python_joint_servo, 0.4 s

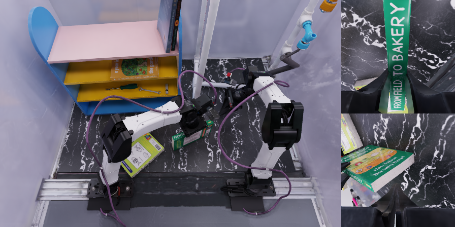R joints -1 105 82 -64 -43 -8, 316 -197 127, 4 68 -74, 17 -73 -66, 0. L joints -59 113 100 -62 -1 6, 215 -40 123, 15 -22 -96, -90 -42 -5, 22. Camera -181 18 963, 51 2 -86, 0 -100 -3
right.servo_j([-0.012, 1.839, 1.429, -1.118, -0.757, -0.147])
right.gripper.move(0.000)
left.servo_j([-1.036, 1.972, 1.744, -1.080, -0.021, 0.104])
left.gripper.move(0.022)

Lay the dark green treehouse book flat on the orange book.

left.servo_j([-1.072, 1.878, 1.872, -1.271, -0.168, 0.140])
left.gripper.move(0.000)
